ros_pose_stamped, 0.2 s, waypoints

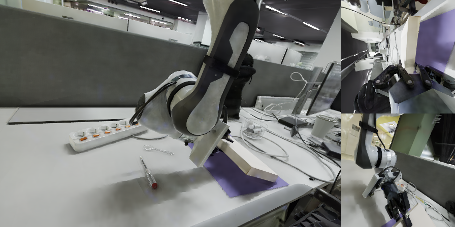R 414 -123 84, -10 -92 -37, 5 37 -93, 40. Camera 77 324 361, 80 -48 -36, -45 -88 18
pose: {position: {x: 0.4144, y: -0.1229, z: 0.0840}, orientation: {x: -0.049, y: -0.827, z: 0.559, w: 0.030}}
gripper: {position: 0.0402}

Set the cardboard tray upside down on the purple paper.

pose: {position: {x: 0.4145, y: -0.1232, z: 0.0839}, orientation: {x: -0.048, y: -0.827, z: 0.559, w: 0.031}}
gripper: {position: 0.0403}
